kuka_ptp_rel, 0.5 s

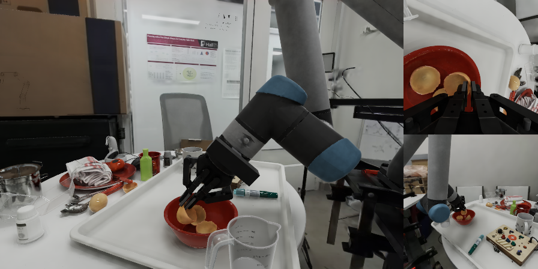R joints -185 -44 148 -230 -77 -106, 453 146 95, 60 16 -78, 76 21 62, 5. Camera 275 488 307, 39 -90 -18, -92 -40 1

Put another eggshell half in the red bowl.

PTP_REL {A1 0.15, A2 2.56, A3 -0.85, A4 -1.47, A5 -0.26, A6 0.00}
GRIP(17.2)
